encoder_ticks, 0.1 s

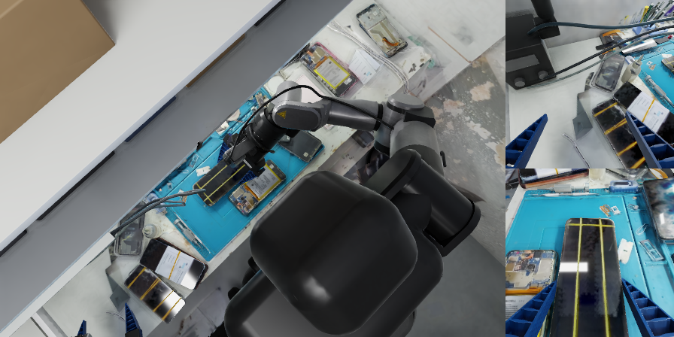R joints -20 -43 30 -102 100 -62 27, 305 -45 15, 2 72 -69, 100 -1 1, 82. L joints 31 25 54 -123 -86 -78 -38, 235 414 155, 74 -31 -60, -38 -93 2, 101. Camera 152 15 1051, 11 -10 -99, -69 -72 0
1819,1555,2392,883,3181,1347,2354,82,2404,2334,2664,651,1067,1157,1615,101

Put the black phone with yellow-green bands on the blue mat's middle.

1820,1559,2395,894,3181,1350,2345,68,2404,2334,2664,651,1067,1157,1615,101
